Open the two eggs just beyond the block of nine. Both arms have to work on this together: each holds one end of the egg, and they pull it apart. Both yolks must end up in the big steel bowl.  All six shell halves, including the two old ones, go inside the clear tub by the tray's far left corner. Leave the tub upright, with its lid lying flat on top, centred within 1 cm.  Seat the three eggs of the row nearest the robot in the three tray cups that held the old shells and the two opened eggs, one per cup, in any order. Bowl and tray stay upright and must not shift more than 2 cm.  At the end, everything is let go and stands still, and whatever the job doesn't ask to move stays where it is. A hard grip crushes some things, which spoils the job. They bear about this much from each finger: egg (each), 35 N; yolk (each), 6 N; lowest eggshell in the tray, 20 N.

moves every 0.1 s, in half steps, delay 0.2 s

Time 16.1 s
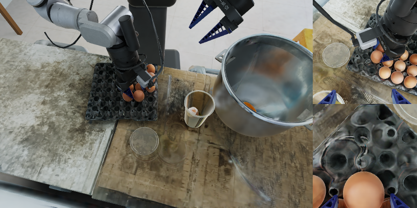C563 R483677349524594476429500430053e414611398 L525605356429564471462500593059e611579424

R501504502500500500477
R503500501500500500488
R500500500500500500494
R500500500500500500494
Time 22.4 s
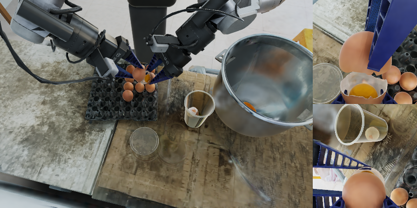C563 R487628340571570493433564462037e410600394 L492638342429564471462500592036e591599403

R469454480496502502500 L561444524
R486446478488504504500 L575436517499498498490
R505444479483506507500 L581438511
R525442480476506511500e498458492 L585438502496498497504
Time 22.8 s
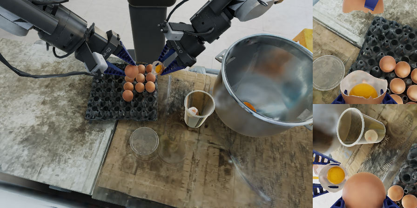C563 R483621337570571491432563462037e409594393 L503630346429564471462499592036e599594408

R536442478473506512500e503454489 L588442496495496496500
R540446481472504515500 L590442490497496495490
R540446481473504512500 L590442490498496496490
R542444482473504512500 L592440489498496496504
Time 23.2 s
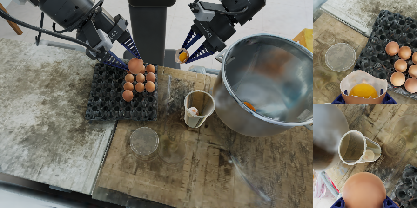C563 R488609333564573476426550456037e410587391 L520617347431566469461502592036e607585417

R541444483473506512500 L593442491498496496500
R543442484473506512500 L591440492496494497490
R542444482473506512500 L591440492498494496490
R541444483473504512500 L591440492498496496504
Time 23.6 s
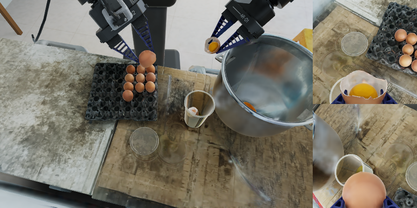C563 R497595328555572456419532451037e417577388 L541604345434567466459505591036e611576423

R541444483474504514500 L590436490496496497500
R539446484474506514500 L586438490496496497490
R536448483474506511500 L581440491496496497490
R525462487482504509500 L558454494497496499504
